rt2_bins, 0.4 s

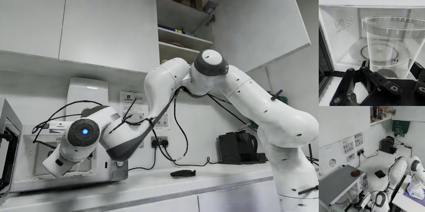R 410 661 115, 97 16 -19, 17 -99 0, 82. Camera -351 599 124, 88 -39 27, -39 -92 -5

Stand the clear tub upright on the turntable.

0 154 133 128 127 128 128 134
